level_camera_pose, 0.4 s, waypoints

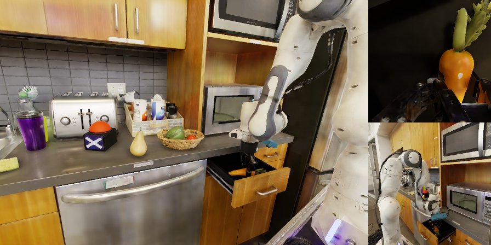R 315 447 743, 7 100 1, 8 1 -100, 35. Camera 500, 1 28 96, 100 -4 0
R579612436507600501508501400035

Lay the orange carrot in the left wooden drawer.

R579611436507600501508500400000
